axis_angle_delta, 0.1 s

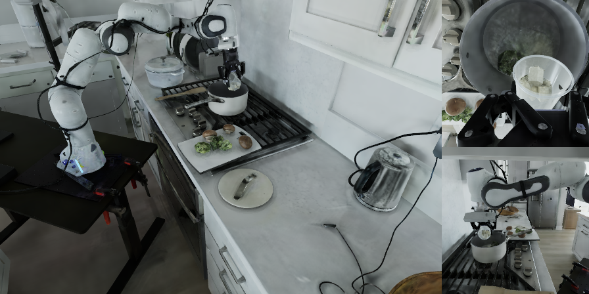R 576 452 175, 19 -18 -96, 65 76 -1, 61. Camera 905 -755 744, -25 76 -61, 95 31 0

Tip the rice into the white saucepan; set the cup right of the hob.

position: -0.7 -0.7 -1.1; rotation: -0.59 -0.80 0.04 10.0; gripper: 6.1
